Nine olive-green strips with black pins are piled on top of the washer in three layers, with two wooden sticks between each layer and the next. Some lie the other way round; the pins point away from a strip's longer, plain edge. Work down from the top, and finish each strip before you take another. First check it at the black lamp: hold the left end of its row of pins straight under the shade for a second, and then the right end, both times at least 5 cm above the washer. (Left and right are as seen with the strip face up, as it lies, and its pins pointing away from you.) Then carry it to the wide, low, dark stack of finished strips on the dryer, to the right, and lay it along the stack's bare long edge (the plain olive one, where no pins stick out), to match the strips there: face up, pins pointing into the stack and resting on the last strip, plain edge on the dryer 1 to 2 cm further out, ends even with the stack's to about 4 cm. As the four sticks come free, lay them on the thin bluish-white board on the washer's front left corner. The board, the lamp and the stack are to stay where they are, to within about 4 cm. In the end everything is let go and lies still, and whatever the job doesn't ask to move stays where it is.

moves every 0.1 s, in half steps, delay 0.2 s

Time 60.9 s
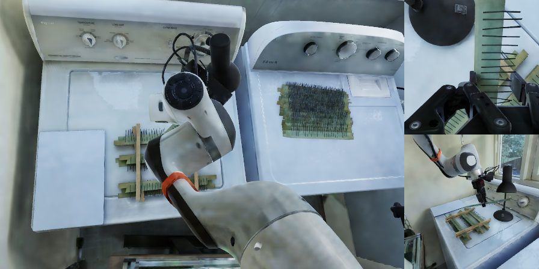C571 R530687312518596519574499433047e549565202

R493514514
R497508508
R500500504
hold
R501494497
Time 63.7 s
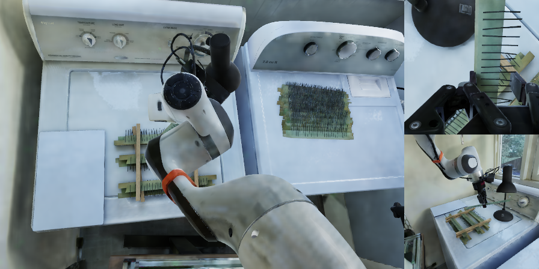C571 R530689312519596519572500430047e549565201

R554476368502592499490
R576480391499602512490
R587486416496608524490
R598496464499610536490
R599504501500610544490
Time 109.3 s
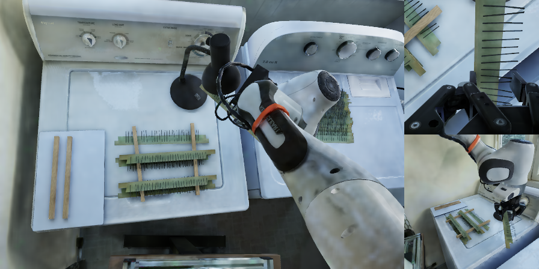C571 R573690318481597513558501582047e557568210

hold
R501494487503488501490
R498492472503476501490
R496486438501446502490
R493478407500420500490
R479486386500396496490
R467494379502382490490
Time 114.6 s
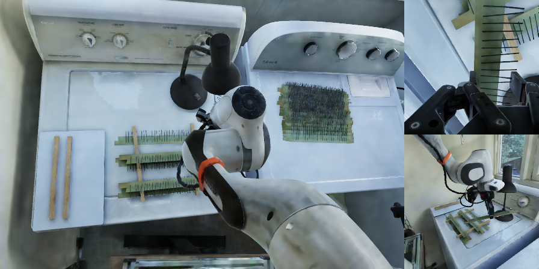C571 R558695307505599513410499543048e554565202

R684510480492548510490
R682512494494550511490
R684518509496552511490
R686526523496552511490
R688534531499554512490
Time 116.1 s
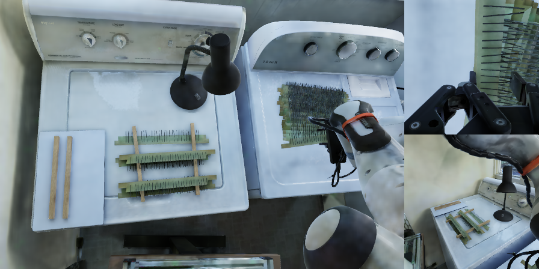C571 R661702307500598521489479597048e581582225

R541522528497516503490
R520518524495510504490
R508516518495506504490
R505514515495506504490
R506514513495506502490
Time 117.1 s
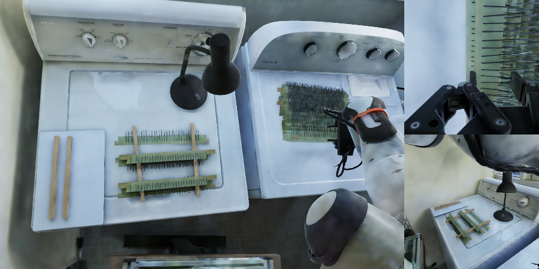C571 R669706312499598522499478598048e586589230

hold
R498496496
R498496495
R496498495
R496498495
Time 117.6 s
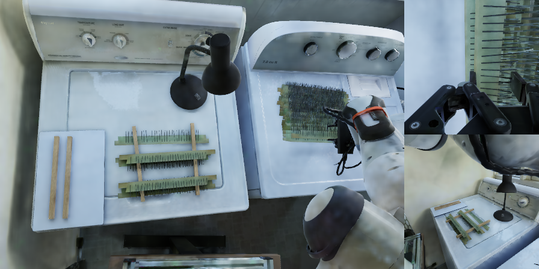C571 R670706312499598521499479598048e587590231

R496498495
R496498495
R496498495
R496498495
R496504491
R496512486
R495526480
R498538477
R501544482
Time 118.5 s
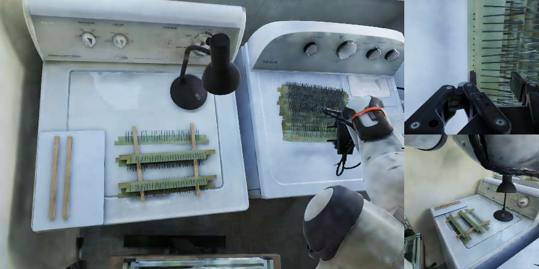C571 R669708310499598519499481598048e587590231

R506546489
R508542499505496498490
R509540505507496497490
R509532509507496497490
R509526511508498499490
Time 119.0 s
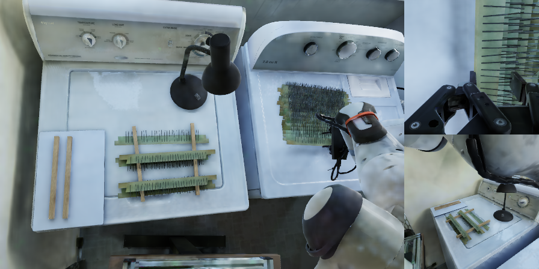C571 R668714306499599517500483599048e587591232

R508518514508498499490
R508514514510498498490
R511510515510498498490
R508510514510496498490
R509510511508496499490
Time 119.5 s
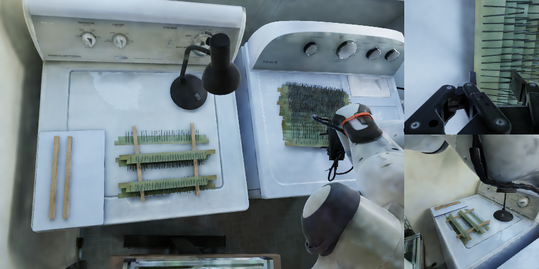C571 R668716306499599517500483599048e588592233

R508510512508496499490
R508510507506498499490
R507508506
R504504505
R502500504
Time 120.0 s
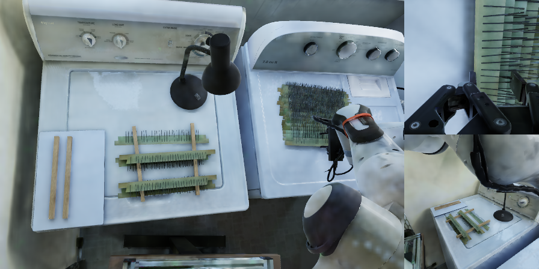C571 R669717307500598520499480598048e588593233

R500498504
R500496504
R502496504
R502496504
hold
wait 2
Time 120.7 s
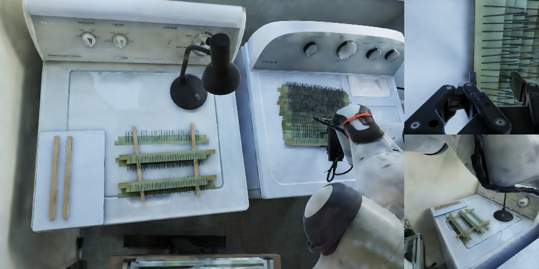C571 R669717308500598521498479598048e589593233

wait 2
R499502498500500500514
R499502498500500500514
R499502498500500500514
R499502498500500500508
hold
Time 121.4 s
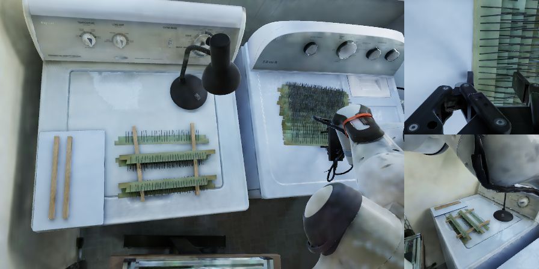C571 R669717308500598521498479598062e589593233

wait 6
R499480498
R499462498
R486418493500490500500
R470378487498482501500
R423366467494454501500
R385372445491432500500
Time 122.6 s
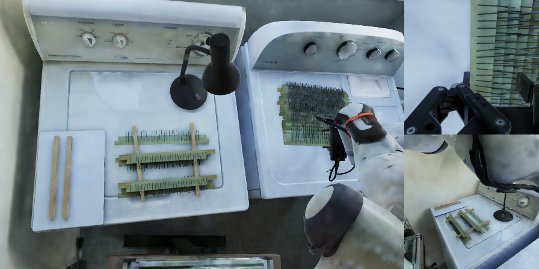C571 R670713309500598522497478598062e588591231

R352400425491414500500
R333426413490406498500
R324446408490400498500
R323456405491398495500
R325458406493398494500
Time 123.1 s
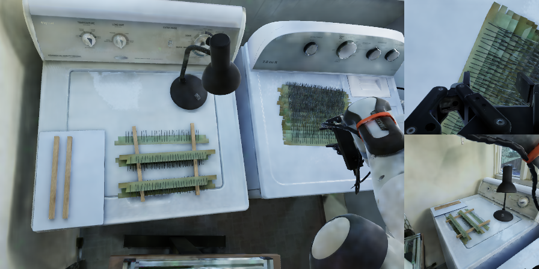C571 R649694302491598516449482584062e578576218

R329456404494396492500
R333456407496396491500
R333456409496396491500
R336464414498394490500
R339470421500394489500
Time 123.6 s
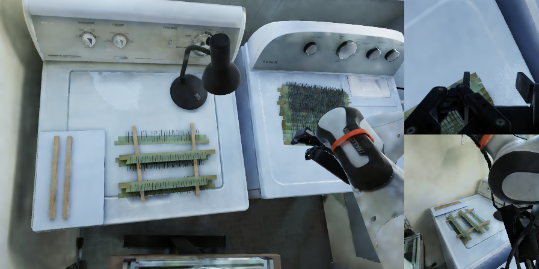C571 R618688291487599505408486536062e567566202

R342480433501392488500
R344488441501392488500
R348498455503390488500
R353506466503390488500
R359514480507390486500
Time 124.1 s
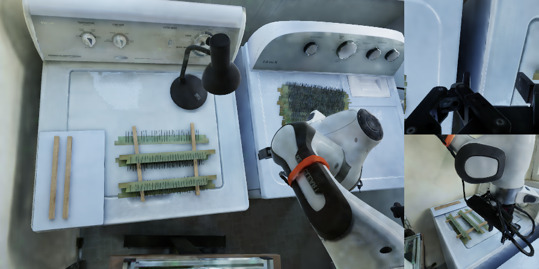C571 R587686283490599498405489470062e558562188

R365522493509390487500
R367528501511390486500
R369532507512390488500
R375532511513394490500
R383532513512400492500
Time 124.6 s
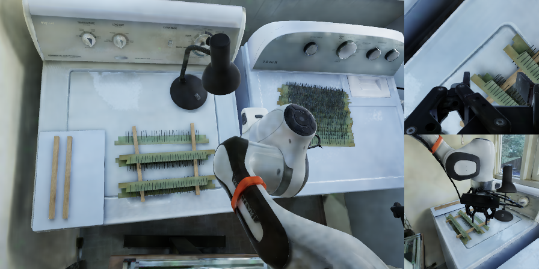C571 R558690282496600497447495415062e554562184

R403530513510414493500
R419528515508426494500
R444522512508444494500
R462516513506458495500
R483510510506472495500
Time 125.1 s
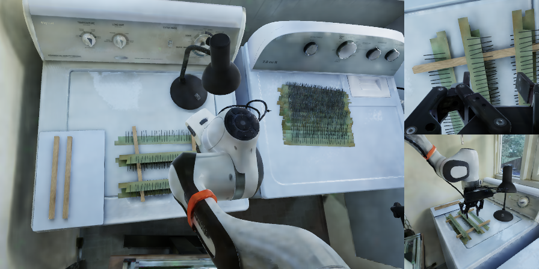C571 R537695284498600500497500400062e552562187

R494504511505484496500
R500500511505490496500
R502500510505492496500
R502498510505494496500
R501500508505494496500
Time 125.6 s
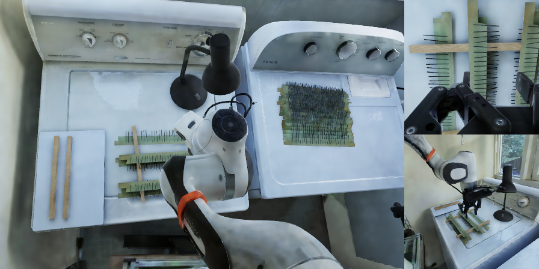C571 R535697284498600501506501400062e551562189

R501500506503496497500
hold
hold
hold
hold
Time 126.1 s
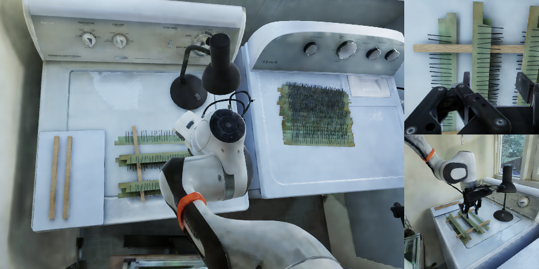C571 R535697285500600503509503400062e551562189

hold
R487506499
R471512498
R442526498
R419540495
R417552496
R425560499
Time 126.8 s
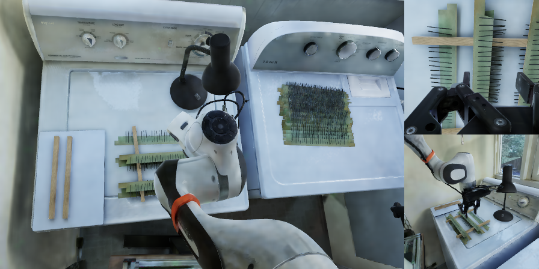C571 R528699285500600503510503401062e550563192

R449564503
R468564506
R484558507
R493550508
R497536508
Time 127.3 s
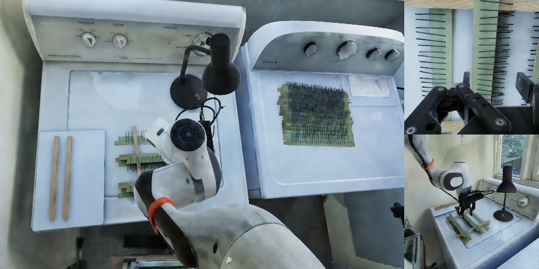C571 R518710283500600503510503401062e547565201

R499524507
R499512507
R501504508
R501500506
R502498505
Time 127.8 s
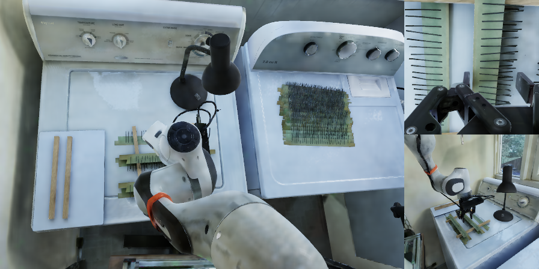C571 R517716284500600502510502401062e545567206

R502498505
R502498505
R503498503500502500460
R503500503499500498460
R504500500499500498460
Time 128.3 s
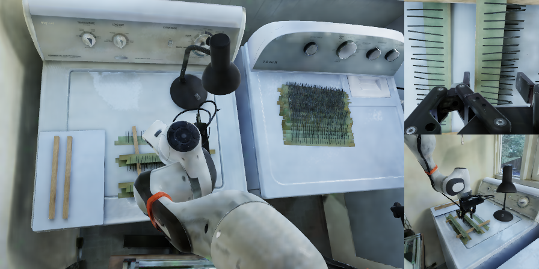C571 R517715284500600503509503400058e545567207

R504500500499500498460
R504500498500500500460
R504502498500500500460
hold
hold
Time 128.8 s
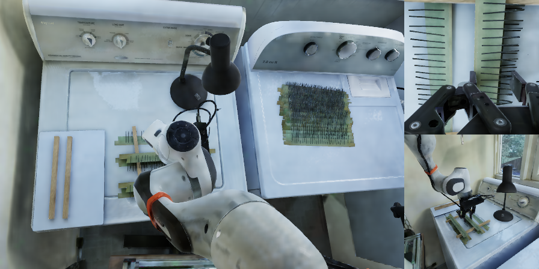C571 R518715285500600503509503400048e546566203

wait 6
R502480499
R502460499
R508410490499498498490
R516362477
R535322451499494494490
R551300424500490491490
R570302398501484488490
R586314380502480486490
R579366442505456482490
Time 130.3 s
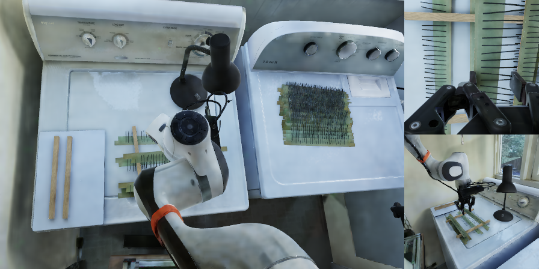C571 R523693281506600501511500401048e549562188

R565416512507434477490
R529486588506426480490
R498538637501426484490
R475568667501432488490
R464584683500436491490
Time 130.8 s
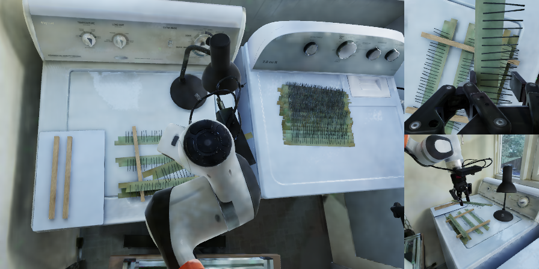C571 R535673281518598512544502410048e553563170

R464580668499446492490
R467568649499454494490
R471544616500464496490
R476526588501472497490
R482506557502482499490
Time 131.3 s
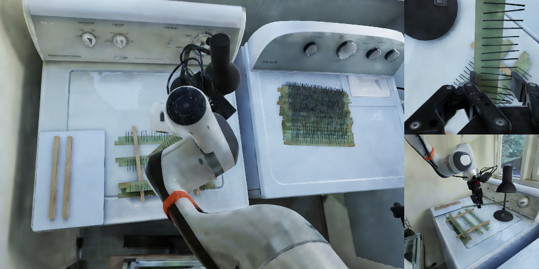C571 R531688307519597518570499429048e549564196

R485494535503488501490
R488488523501492502490
R491486515501494502490
R492488512
R492490510
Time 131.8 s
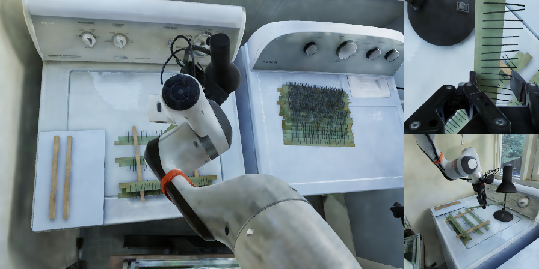C571 R530690313519596519574499433048e548566204

R493492508
R493494503
R494498501
R495500498
R494502496
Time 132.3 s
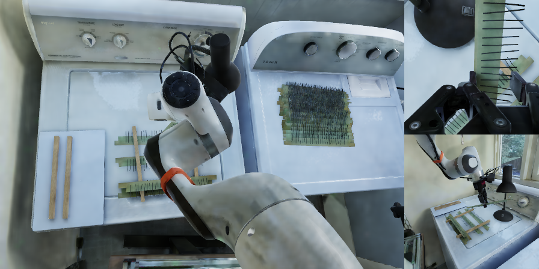C571 R529689315518596520576499435048e548566204

R497502497
R497502497
hold
hold
hold
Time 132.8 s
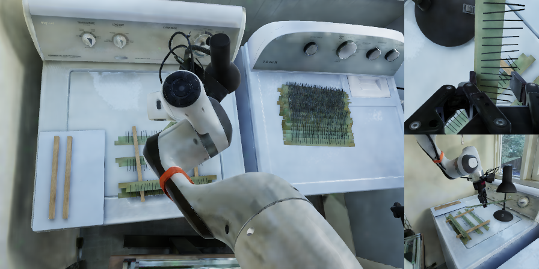C571 R529689314517596520576500435048e548566204

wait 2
R504496485502508499490
R508494470503516497490
R518488433506538493490
R528482397508556490490
R551476371507578490490
R570470359506592495490
R590472380503602507490
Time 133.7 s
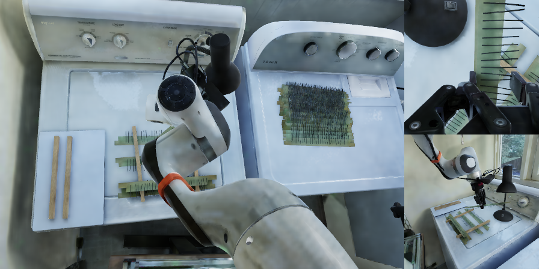C571 R531689305523596514558498419048e548565200

R602478405500606520490
R612490451501608532490
R615498487504610538490
R606508526509608540490
R596512557513608538490
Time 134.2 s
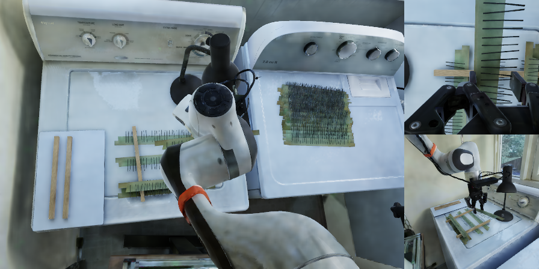C571 R549687292514599499497499400048e552562191

R575516589516600530490
R564520607515594524490
R546522606511582515490
R536522598509570509490
R524518577506552504490
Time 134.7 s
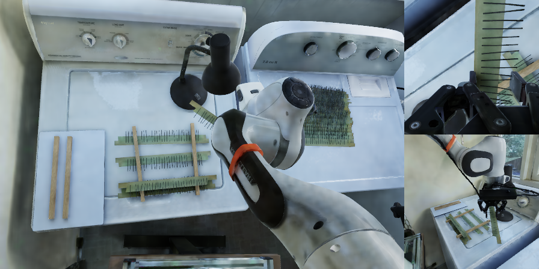C571 R564688305492600505440499420048e556564198

R518514560505540502490
R515508537504526500490
R512504521502518499490
R511502510502512499490
R510500507502510499490
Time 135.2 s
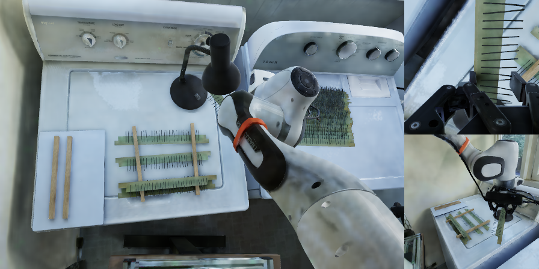C571 R566690315491599509424499434048e556566206

R509500505501508497490
R511500504501508497490
R508502503501506497490
R505502502
hold
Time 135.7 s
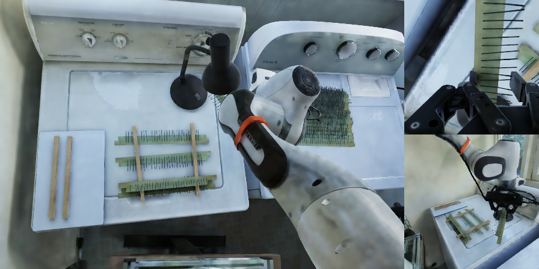C571 R567690315491599509422499437048e556567207

hold
hold
hold
hold
hold
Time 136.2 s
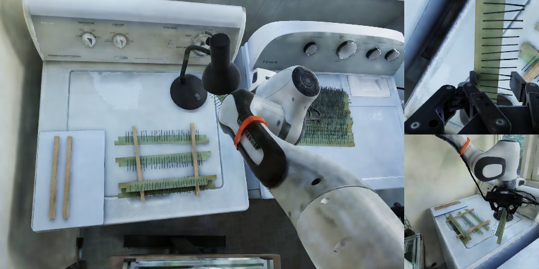C571 R567690316491599510421499438048e556567207

hold
hold
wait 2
R516502497500510500490
R533506496500520500490
R576512494499546498490
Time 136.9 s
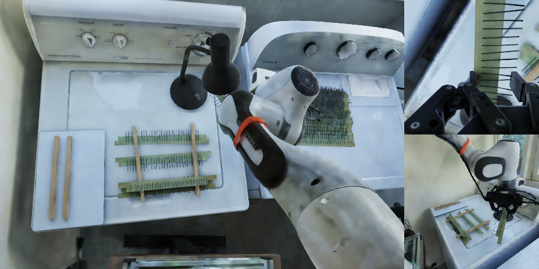C571 R568690316492599510421500439048e557567208

R612520491497568497490
R646526487495588498490
R663530486494598501490
R669530489494604505490
R671528495493606508490
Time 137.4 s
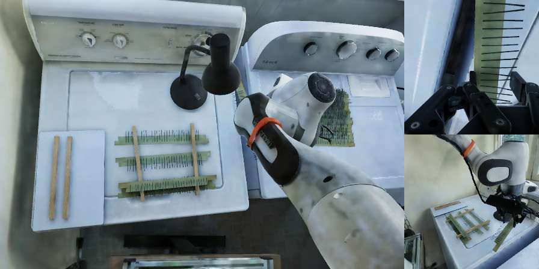C571 R588693313498599510403500477048e559568210

R668528498494606511490
R663530501496608515490
R660532500498608521490
R659532502501608522490
R659532502504608523490
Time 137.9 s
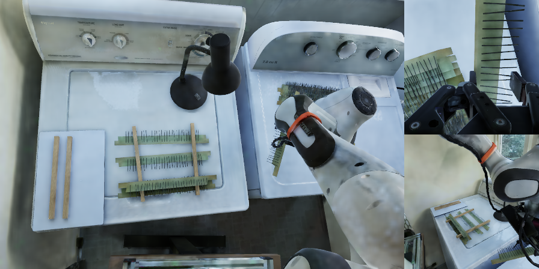C571 R622697310501600509411497545048e566573217

R660532504506608524490
R656530504510604522490
R652530506512600521490
R629528508510586517490
R609526512512574517490
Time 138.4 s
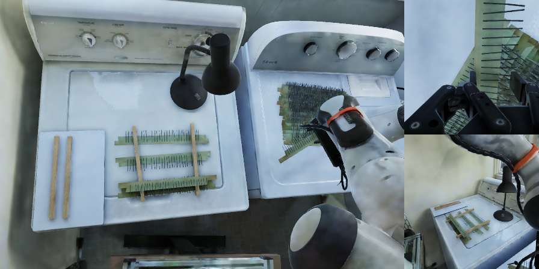C571 R653702307500599515461486591048e575581226

R575520516508556514490
R554516517508542512490
R527510516507524510490
R511506515505514511490
R501502513504506509490
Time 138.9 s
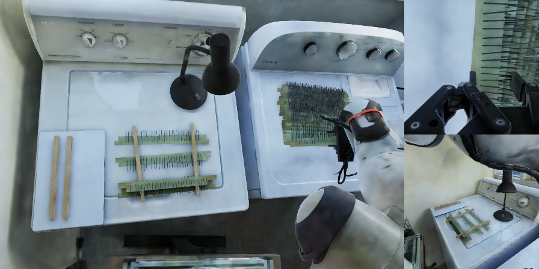C571 R670705306503598519495482598048e582587231

R498500510504504509490
R497502508504502509490
R496502506504502509490
R498502505503502507490
R500502504
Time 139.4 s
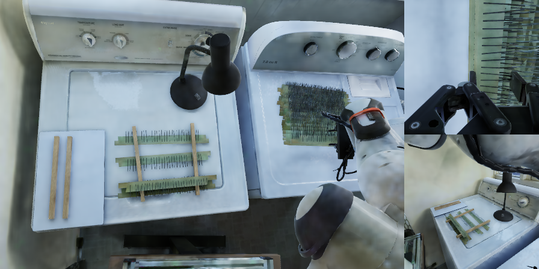C571 R670706307502598519499481598048e582589232

R499502503
R497502503
R496502502
hold
hold
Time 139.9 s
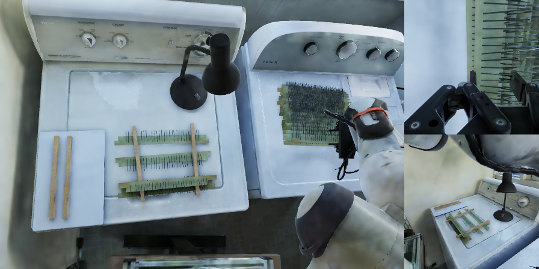C571 R670706308500598520500480598048e583589232

hold
hold
hold
hold
hold
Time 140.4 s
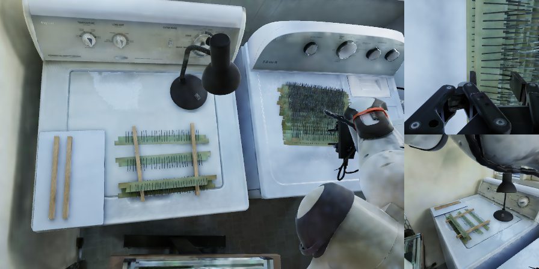C571 R670706308500598520499480598048e583589232

R499506494
R500512489
R501528482
R500542476
R501548478
R501550482
R502542490
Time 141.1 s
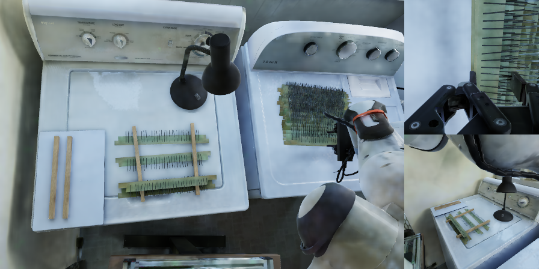C571 R670710306498598521499479598048e584590233

R502536495
R503526497
R503518497
R503510497
R504506498
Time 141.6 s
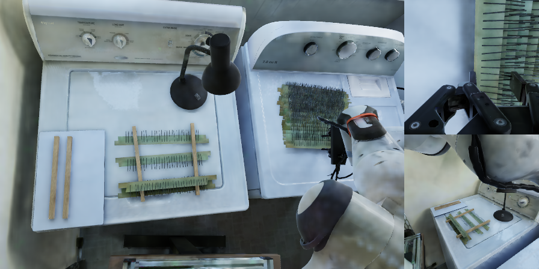C571 R669716305498598520499480598048e586593234

R504504498
R504504498
R505504498
R503504497
R500502496
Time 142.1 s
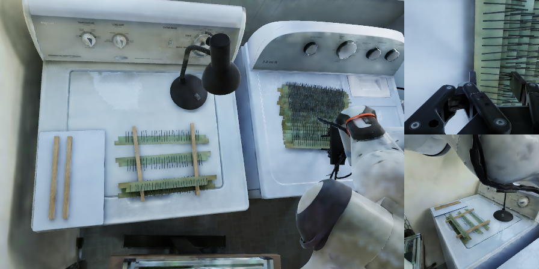C571 R670717305499598521499479598048e586593234

hold
hold
hold
hold
hold
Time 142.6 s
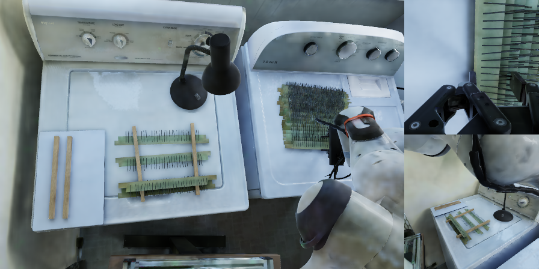C571 R670717304500598520499480598048e586593234

hold
R498498501500498500514
R498498501500498500514
R498498501500498500514
R497498499500500500508
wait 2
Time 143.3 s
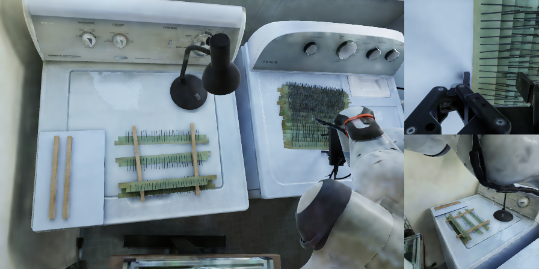C571 R670717304500598520498480598062e586593234

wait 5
R500478500
R500458500
R480418494498486501500
R459384481496472502500
R411390464492442501500
